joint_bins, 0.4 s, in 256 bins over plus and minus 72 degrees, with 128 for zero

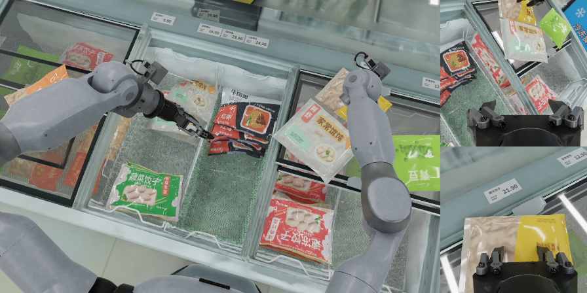R joints -157 -74 106 28 146 -32 45, 805 -308 105, 43 -22 -88, -50 -86 -3, 56. L joints -76 -41 121 -97 -121 41 29, 489 130 282, 11 -65 -75, -55 -66 50, 90. Camera 101 -14 1254, 34 9 -94, 25 -97 0

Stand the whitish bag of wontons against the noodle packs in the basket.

128 129 128 129 128 128 128 159 128 128 128 128 128 128 128 255
